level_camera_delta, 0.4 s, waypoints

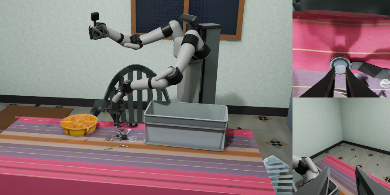R -224 269 1744, 57 -3 -82, -82 10 -57, 37. L -179 794 1756, -1 100 1, 99 1 -13, 15. Camera 829, 0 34 94, 100 0 0

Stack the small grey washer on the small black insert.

R499500500500500499501 L497503496499500500496
